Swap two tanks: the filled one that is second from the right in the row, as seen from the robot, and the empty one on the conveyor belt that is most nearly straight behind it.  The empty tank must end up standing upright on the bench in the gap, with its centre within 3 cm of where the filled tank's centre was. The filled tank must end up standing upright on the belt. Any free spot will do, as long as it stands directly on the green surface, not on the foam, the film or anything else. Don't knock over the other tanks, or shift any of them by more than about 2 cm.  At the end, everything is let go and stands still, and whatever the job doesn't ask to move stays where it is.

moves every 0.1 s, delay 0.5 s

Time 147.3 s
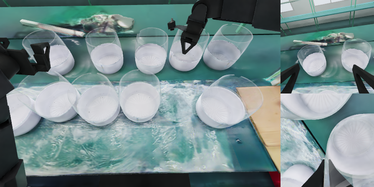C560 R550597360492599485548517586007e586513308 L422553322494522597599516502099e410592218

R496508492
R497507493
R497506494
R499482498499499500523
R502458503500499500523
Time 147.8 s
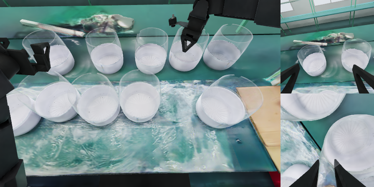C560 R551594362492599488550515585027e586512308 L422553322494522597599516502099e410592218

R499441510501499501513
R500434514503501502500
R485459509503501501500
R472482502
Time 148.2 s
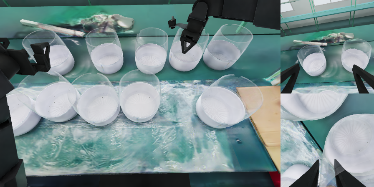C560 R551596360493599484549517586037e586510307 L422553322494522597599516502099e410592218

R463493496
R455497493e473490507
R453497494e470490507
R460498496
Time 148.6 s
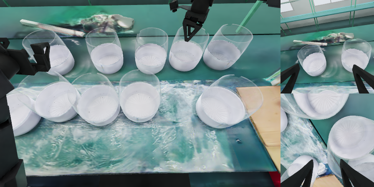C560 R549575364493599487550515585049e586503307 L422553322494522597599516502099e410592218

R460496497500499500500
R460497496
R461497497
R473497498
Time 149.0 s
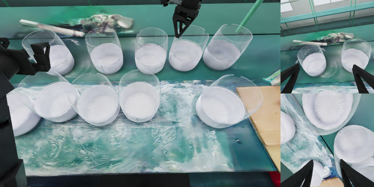C560 R536576361493599485550517585049e580500308 L422553322494522597599516502099e410592218

R478496500
R482496501
R479496501
R480497500
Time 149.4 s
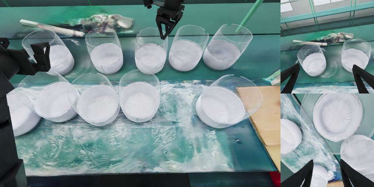C560 R521576360493599485549516585049e571499310 L422553322494522597599516502099e410592218

R485497501
R489498502
R489498502
R488498501
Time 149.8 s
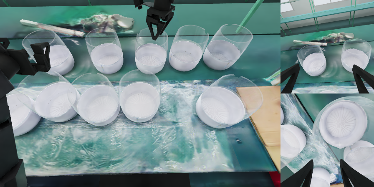C560 R515575359493599485549516586049e566499311 L422553322494522597599516502099e410592218

R488499500
R489499500
R493499501
R495498501
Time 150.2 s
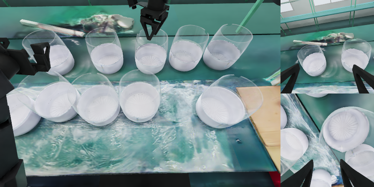C560 R511575359493599486549516586049e563499311 L422553322494522597599516502099e410592218

R497498501
R497498501
R497498501
R497498501
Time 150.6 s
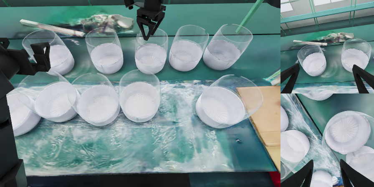C560 R508575359493599486549516586049e561499311 L422553322494522597599516502099e410592218

R497498501
R498499501
hold
hold
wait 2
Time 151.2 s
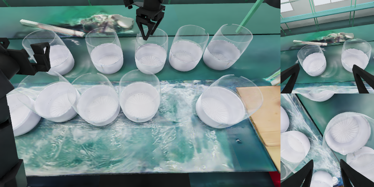C560 R507575359493599486549516586049e561500311 L422553322494522597599516502099e410592218

R497513496
R494525492
R494536489
R496536489
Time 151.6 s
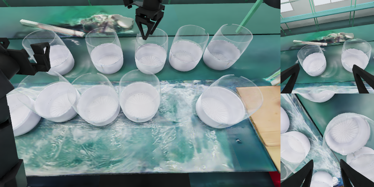C560 R507575359492599486549516586049e560501312 L422553322494522597599516502099e410592218

R499524492
R501518496
R502516498
R501518496
R502517497
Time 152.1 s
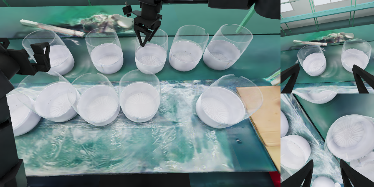C560 R504585357490598485550518585049e559505312 L422553322494522597599516502099e410592218

R502512499
R503509501e502509500
R503509501e503509500
R501509500
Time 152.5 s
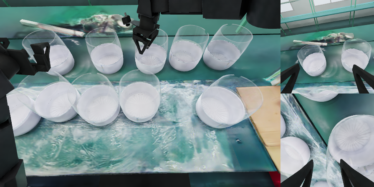C560 R504592355490598484549518585049e558509313 L422553322494522597599516502099e410592218

R504508502
R503505503
R502503502501500499460
R502502501501500499460
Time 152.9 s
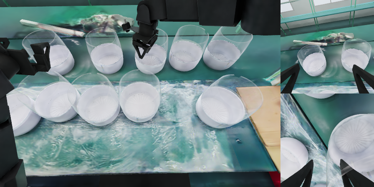C560 R503596354491598485549518586049e557512313 L422553322494522597599516502099e410592218

R502501501501500499464
R502501501501499499485
R502501501501499499493
R502501501501500499493
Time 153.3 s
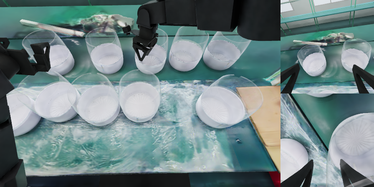C560 R503598354491598484550518585036e557514313 L422553322494522597599516502099e410592218

R502500501501500500493
hold
R502500500
hold
